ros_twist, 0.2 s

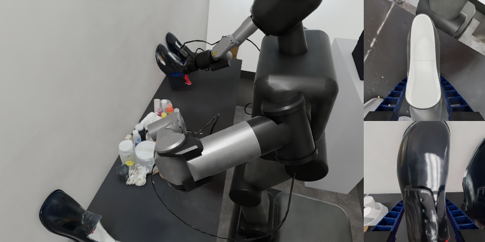R 498 -419 129, 88 0 -47, 0 -100 0, 84. L 257 72 35, -31 -22 -92, -58 82 0, 71. Camera 122 687 922, 20 -67 -71, -96 -29 0

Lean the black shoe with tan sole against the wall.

right_twist: {linear: {x: 0.002, y: -0.002, z: 0.002}, angular: {x: 0.00, y: 0.00, z: 0.00}}
right_gripper: {position: 0.102}
left_twist: {linear: {x: -0.050, y: 0.065, z: 0.108}, angular: {x: 0.07, y: -0.14, z: -0.03}}
left_gripper: {position: 0.030}
